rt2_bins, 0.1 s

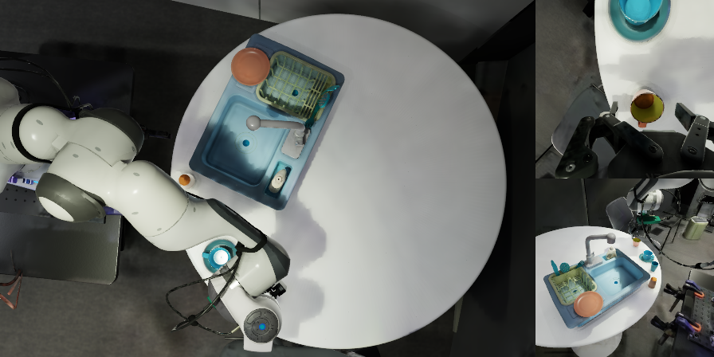R 586 -333 65, -2 1 -100, 72 69 -1, 84. Camera 591 -130 1516, 0 7 -100, 100 7 0

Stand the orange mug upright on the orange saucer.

0 128 128 127 129 129 128 0
